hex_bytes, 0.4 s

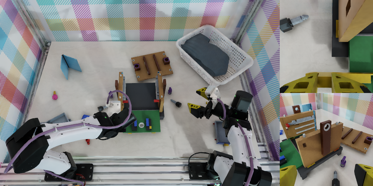R 218 776 420, -78 21 58, 59 -1 80, 69. L -122 894 370, -4 84 54, 100 3 3, 15. Camera 967, -1 87 50, 100 1 0

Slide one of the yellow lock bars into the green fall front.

8008008008008008004227FA8477F0800800800FFF
